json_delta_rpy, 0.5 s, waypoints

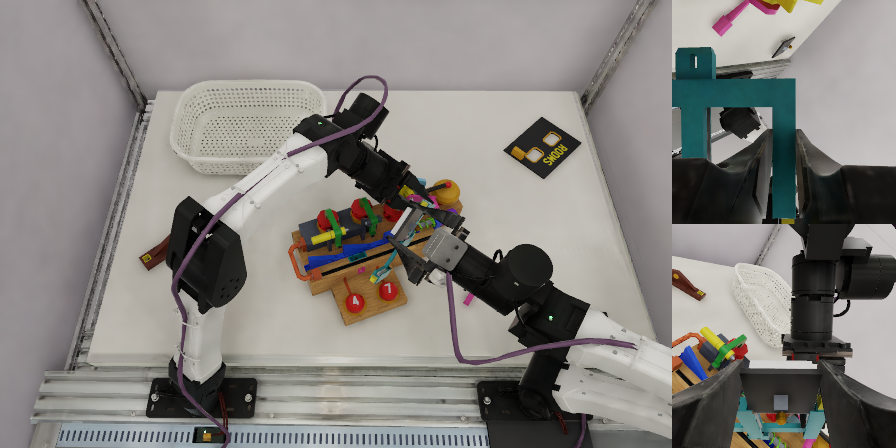R 204 -48 299, 58 81 9, 65 -53 55, 62. L 291 -92 223, -2 -72 -69, 61 -55 56, 18. Camera -182 46 958, 50 1 -86, 1 -100 -1

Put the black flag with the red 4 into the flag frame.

{"right": {"position": {"x": 2.0, "y": 0.0, "z": -2.0}, "rotation": {"roll": 0.6, "pitch": 0.1, "yaw": 0.8}, "grip": 0.53}, "left": {"position": {"x": 2.0, "y": 2.0, "z": 0.0}, "rotation": {"roll": 0.0, "pitch": 0.0, "yaw": -0.1}, "grip": 0.05}}
